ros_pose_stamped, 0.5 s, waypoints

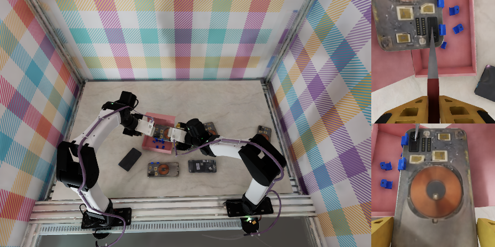R 339 -6 85, 51 61 -61, 85 -25 46, 72. L 358 158 125, 16 -28 -95, -91 33 -25, 9. Camera -123 7 965, 51 -6 -86, -8 -100 2
right_pose: {position: {x: 0.3393, y: -0.0058, z: 0.0847}, orientation: {x: -0.658, y: -0.611, z: -0.437, w: 0.055}}
right_gripper: {position: 0.0724}
left_pose: {position: {x: 0.3579, y: 0.1582, z: 0.1247}, orientation: {x: 0.556, y: -0.815, z: 0.164, w: 0.014}}
left_gripper: {position: 0.0088}

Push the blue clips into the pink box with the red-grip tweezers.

right_pose: {position: {x: 0.3410, y: -0.0042, z: 0.0890}, orientation: {x: -0.655, y: -0.608, z: -0.446, w: 0.054}}
right_gripper: {position: 0.0545}
left_pose: {position: {x: 0.3585, y: 0.1591, z: 0.1306}, orientation: {x: 0.551, y: -0.817, z: 0.172, w: 0.005}}
left_gripper: {position: 0.0000}
